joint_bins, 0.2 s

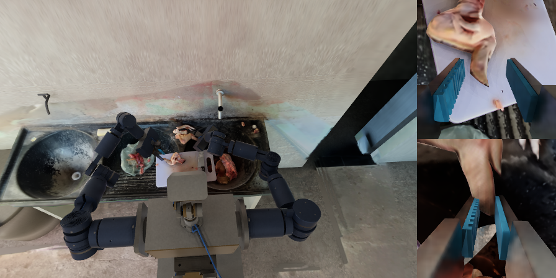R joints 165 -96 5 62 55 -59 -162, 576 -29 26, 45 35 -82, 77 -61 17, 13. L joints -145 -86 131 -66 -72 100 52, 455 177 66, -28 -51 -81, -96 18 21, 37. Camera -185 -44 1234, 53 -3 -85, -6 -100 0

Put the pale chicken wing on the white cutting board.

128 123 141 157 114 91 147 0 109 129 121 159 125 136 148 102
